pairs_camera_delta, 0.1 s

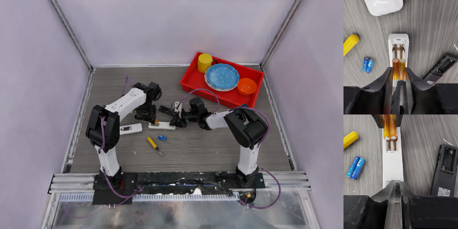R -1 44 1026, -90 11 41, 13 -86 50, 7. L -103 29 1000, -12 48 87, 5 -87 49, 19. Camera 953, -2 -49 -87

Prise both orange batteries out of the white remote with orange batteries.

R: position x=+8 y=+26 z=+13 rotation rx=-4.3 ry=+2.7 rz=-2.5 grip=+1 | L: position x=-3 y=+4 z=+0 rotation rx=-0.6 ry=-0.1 rz=+0.1 grip=-8
